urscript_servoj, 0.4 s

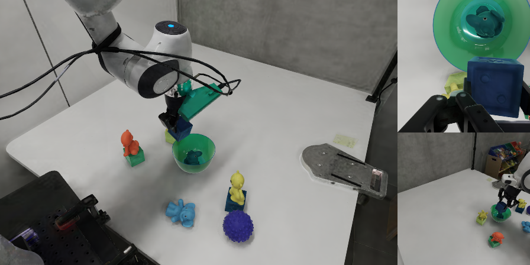R joints -5 25 13 -132 5 165 -88, 554 94 181, 14 13 -98, -99 1 -14, 51. Camera 146 -377 718, 53 51 -68, 69 -72 1
servoj([-0.0873, 0.4348, 0.2265, -2.3085, 0.0855, 2.8882, -1.5290])
rq_move(106)

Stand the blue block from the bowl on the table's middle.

servoj([-0.0813, 0.3987, 0.2612, -2.4517, -0.0752, 3.0349, -1.7363])
rq_move(223)
